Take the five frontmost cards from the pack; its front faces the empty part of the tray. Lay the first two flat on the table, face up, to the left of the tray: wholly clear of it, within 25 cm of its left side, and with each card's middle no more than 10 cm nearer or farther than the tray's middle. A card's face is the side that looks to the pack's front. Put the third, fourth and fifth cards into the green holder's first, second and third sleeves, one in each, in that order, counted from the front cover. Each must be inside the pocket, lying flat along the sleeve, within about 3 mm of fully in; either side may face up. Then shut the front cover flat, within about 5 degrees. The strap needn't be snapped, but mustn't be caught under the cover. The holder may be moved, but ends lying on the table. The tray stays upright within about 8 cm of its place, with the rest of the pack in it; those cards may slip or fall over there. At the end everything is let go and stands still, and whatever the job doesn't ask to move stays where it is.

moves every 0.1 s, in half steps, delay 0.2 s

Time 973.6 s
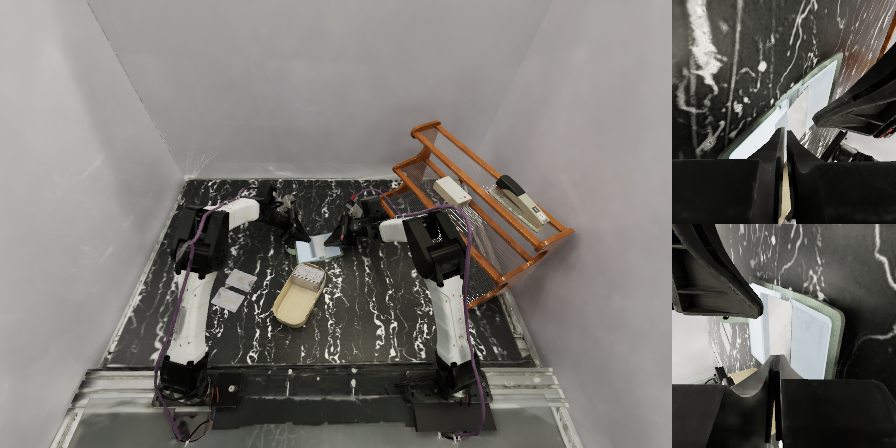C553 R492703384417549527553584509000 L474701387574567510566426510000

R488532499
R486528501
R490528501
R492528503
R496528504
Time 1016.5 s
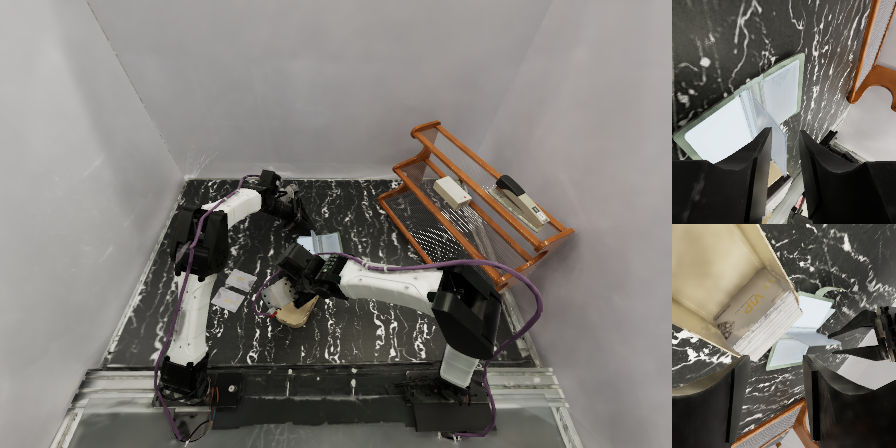C553 R472677340458581540453442567046 L478691389573567511567426510022

R482520503517506483500 L518504503
R484528503515504483500 L512502499
R489532509515504483500 L506502498
R489530513513506485500
R489532515513504485500
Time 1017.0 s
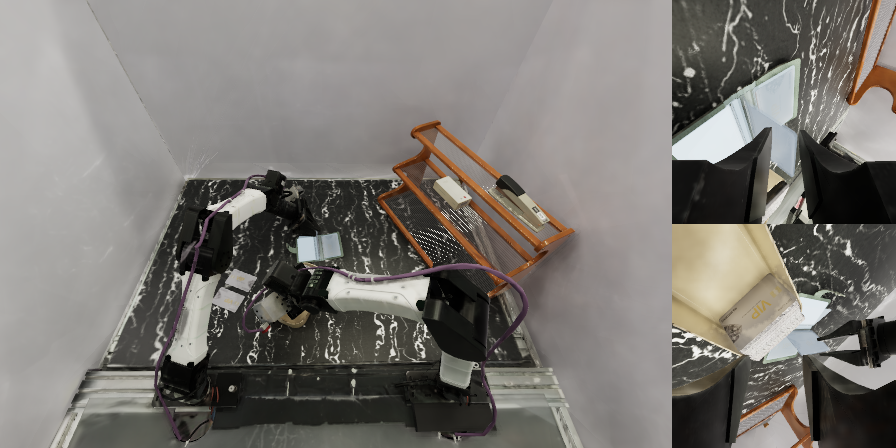C553 R469679336465581547447442562046 L481692389573568510567426510022

R489528517513504487500
R491528519515504487500
R489528519515502487500
R489530517515502487500
R487530517513502489500
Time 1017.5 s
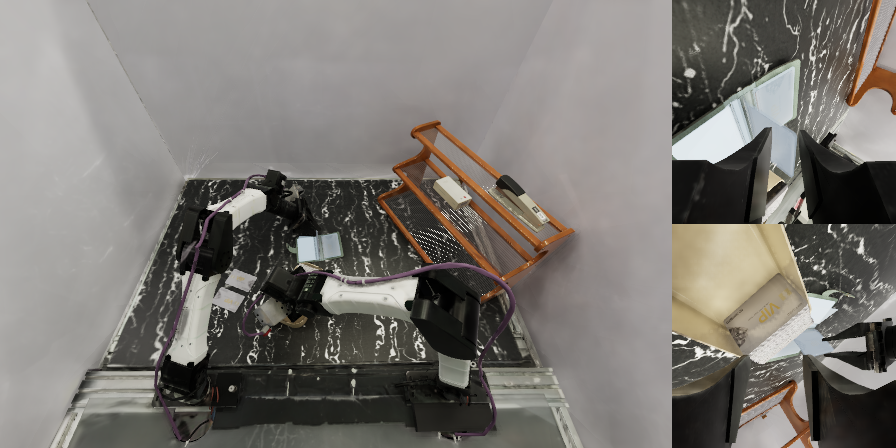C553 R470683337471582549444444560046 L481692389573568510567427511022

R487524517513502491500
R485520515512502493500
R485516515512502495500
R485516513510502495500
R485516513510502495500
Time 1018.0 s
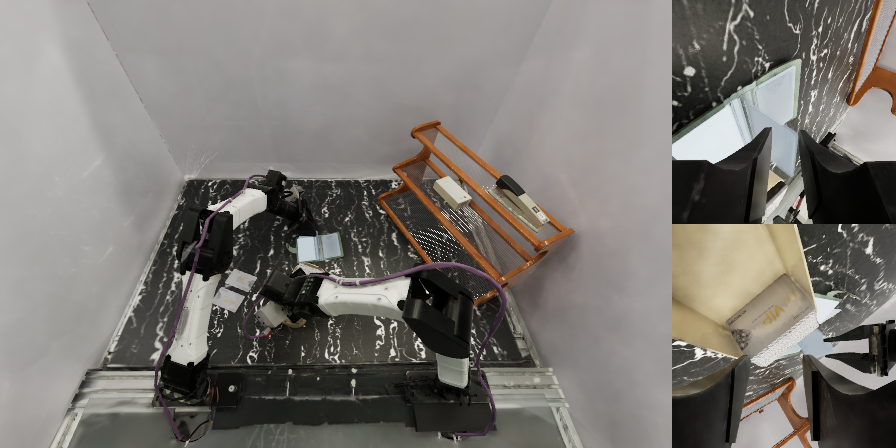C553 R470685337473582550442444560046 L482692389572568510567427511022

R485516513510502495500
R487514511508502497500
R489504509506500500500
R492492507
R494490504
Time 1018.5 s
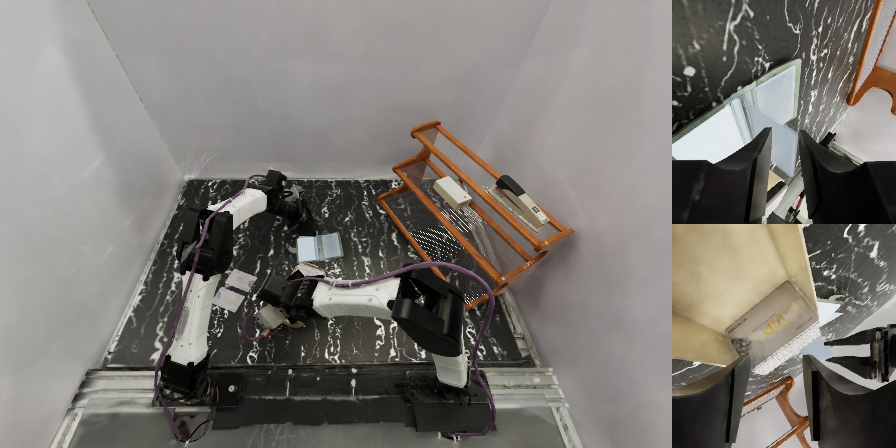C553 R469688338476582553441445558046 L482692389572568510567427511022

R496494502
hold
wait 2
L500496502502500498505
L502496500500500498505
L504494502500500498509
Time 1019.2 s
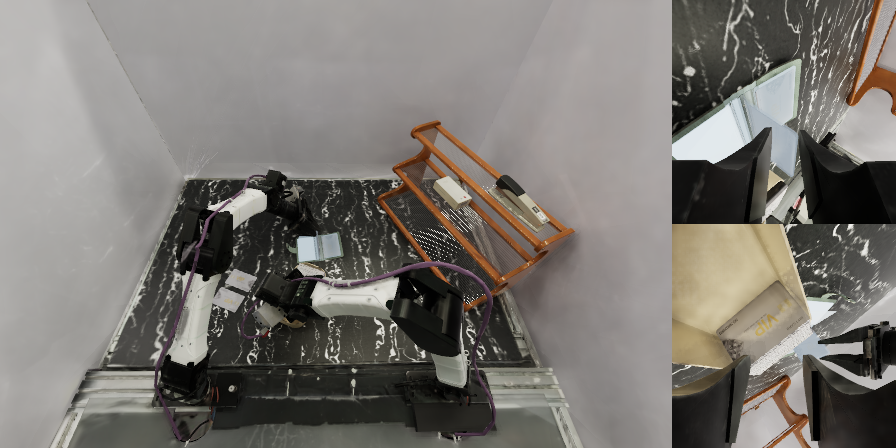C553 R468687339475580554441443557046 L482692389572568510567427511023

L506492502500500498506
L508490501500500498509
L510492497500500500506
L510494497498500500507
L510494497
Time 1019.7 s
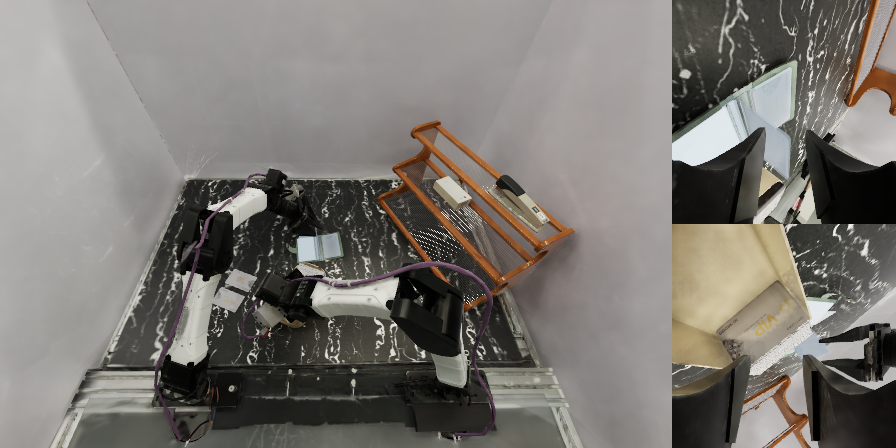C553 R468687339475580554441443557046 L482691389573568510567427511035

L508492501
L508494501
L506500500
L502502498
L500504496
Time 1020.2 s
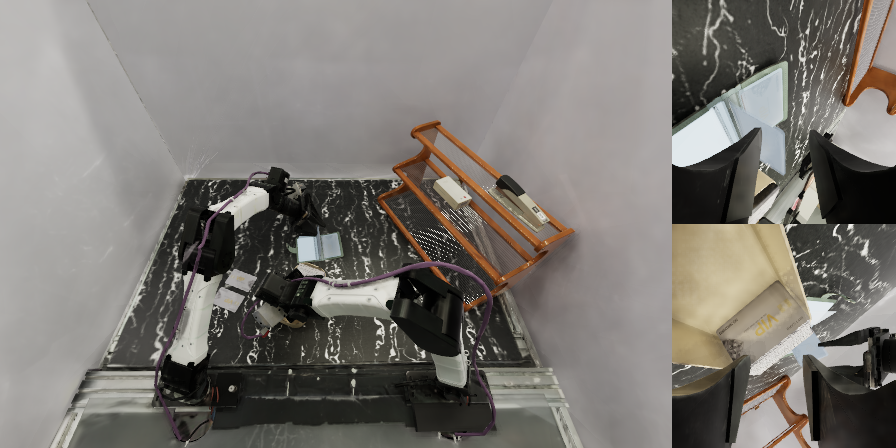C553 R468687339474580554441443557046 L484689390573568510567426510040

L500504498
L498504498
hold
hold
hold
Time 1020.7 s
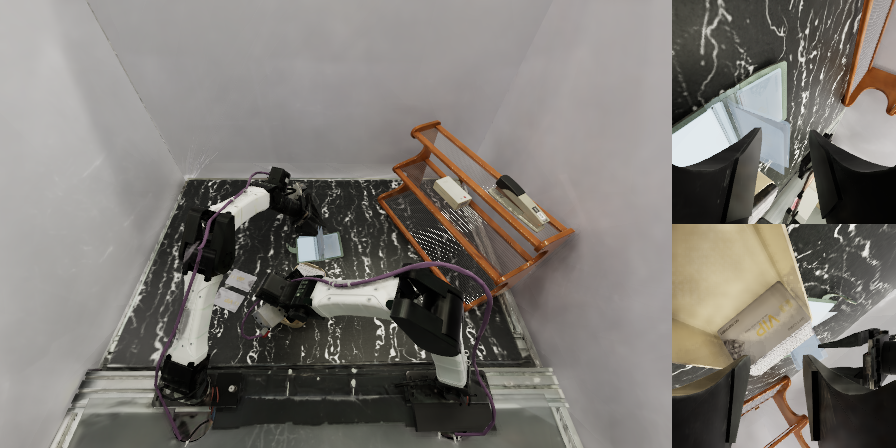C553 R468687339475580554441443557046 L484689390573568510567427511040

hold
hold
hold
hold
hold
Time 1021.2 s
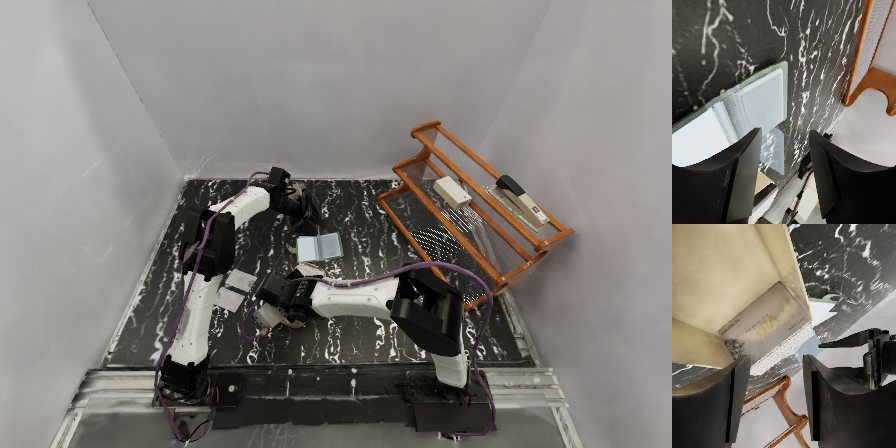C553 R468687339475580554441443557046 L484690389573568510567427511040

hold
L482500503508496505500
L465498508515490509500
L454492507517486515494
L455464511523482516494
L466432524533480520484
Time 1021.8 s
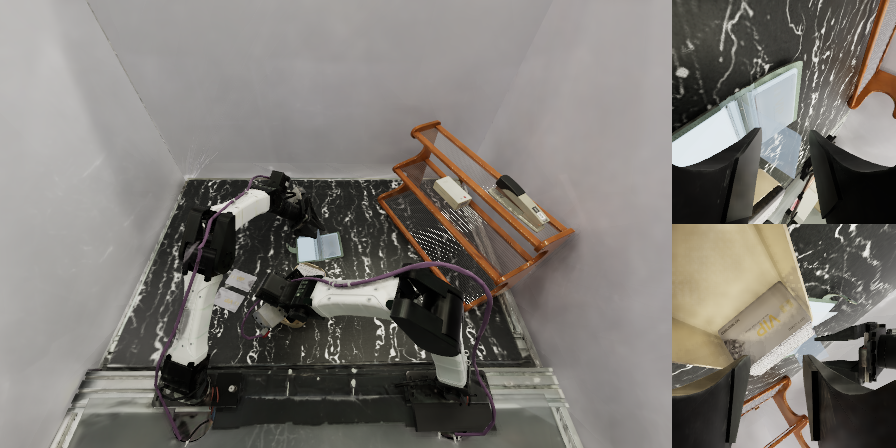C553 R468687339475580554441443557046 L483695387570571509570430514040

L474416528540478521488
L486420527538478523482
L491432521534478524490
L501446516528480522488
L507456512524482522495
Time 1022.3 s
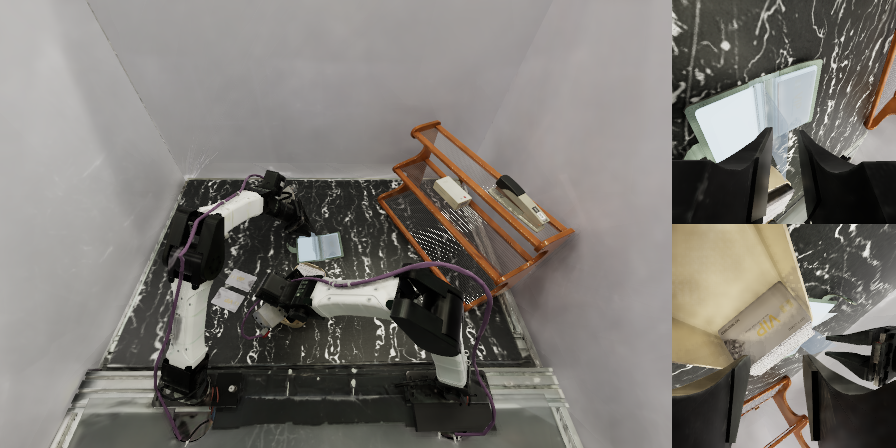C553 R468687339475580554441443557046 L477691387557579523578439515018

L519460515524482526495
L529460518526482530500
L541456519528486528493
L552454520528488522494
L546464521523494512500
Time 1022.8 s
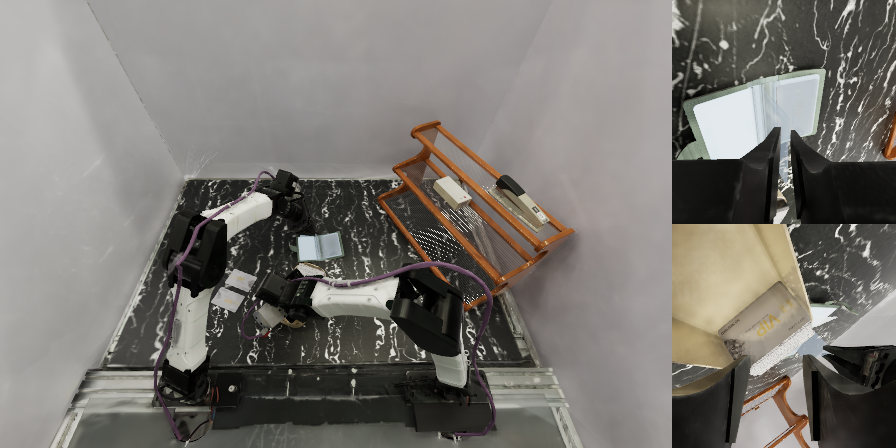C553 R468687339475580554441443557046 L482689387538585535587454517006

L532478524518494505500
L512498527514494499500
L502516528512496497497
L492518527510496497497
L479518521510496497497
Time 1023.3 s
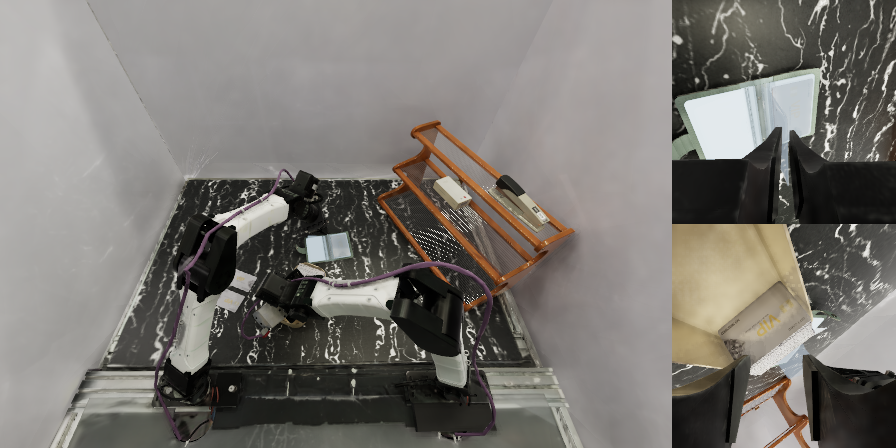C553 R468687339475580554441443557046 L490688385534585540590458513005

L461512517508498499497
L445506512506500500498
L436494504504504496498
L435486494501510492499
L431486489495516484499
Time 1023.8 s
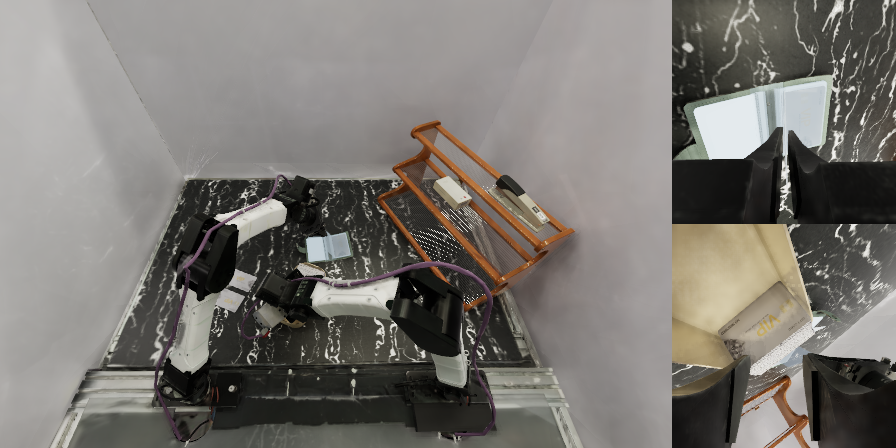C553 R468687339475580554441443557046 L488692386536584540588455514002

L433488487486522475499
L437492488482524469499
L443496486480524467499
L465500484484522475499
L475510486486520477499
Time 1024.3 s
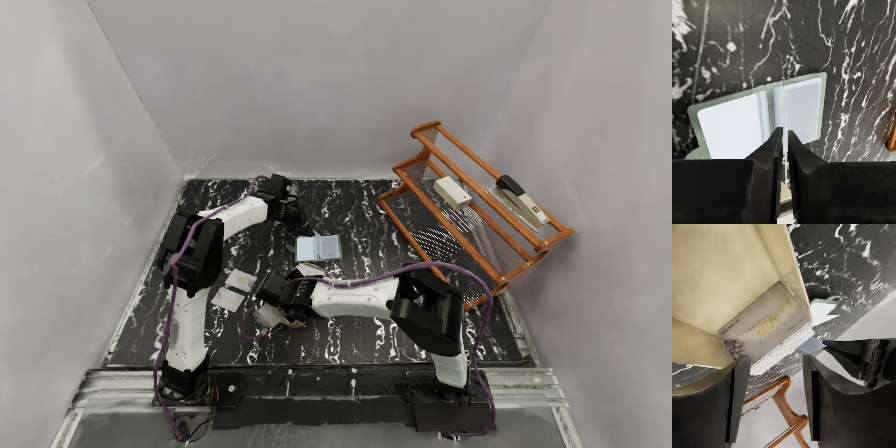C553 R468687339475580554441443557046 L475691386551580530581443512002

L481514487487520481499
L481516487487518483499
L481518489485518483499
L479520489485516485499
L479522491485514487499
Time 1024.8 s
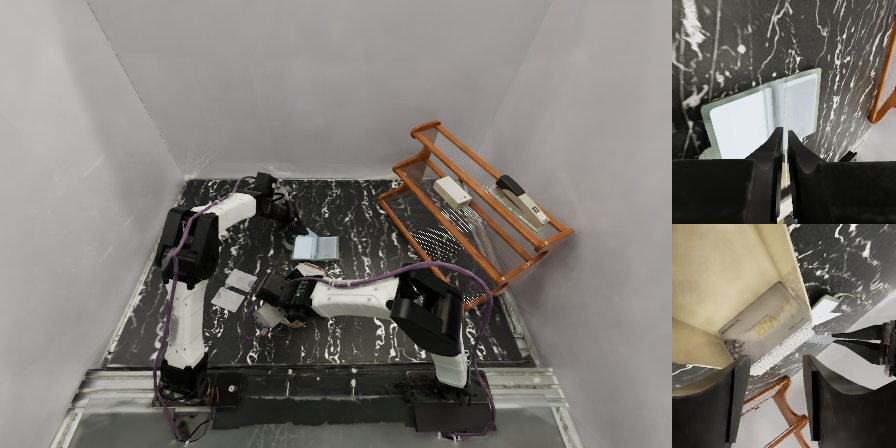C553 R468687339475580554441443557046 L472692387563574522575434510002

L479524489485514485499
L479528491485514487499
L479524491487512491499
L477522492490508497499
L477518490494504502499
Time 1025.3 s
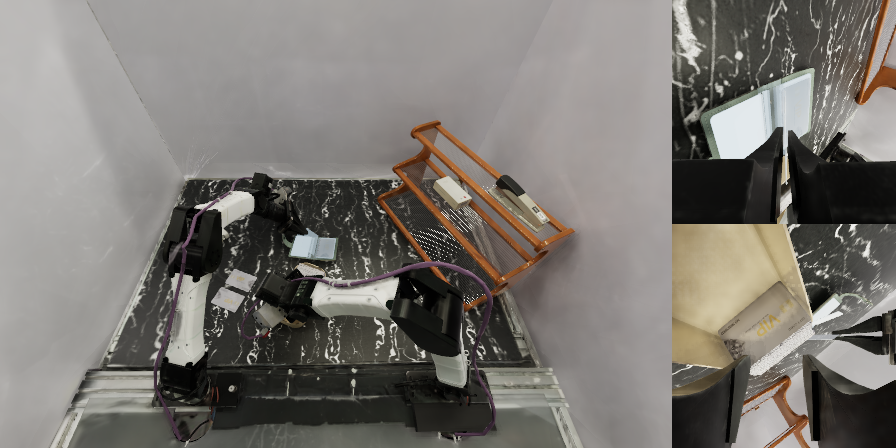C553 R468687339475580554441443557046 L472693388573567513567426508002

L475516492494502504499
L476512494
L476512494
L480512495
L484512497
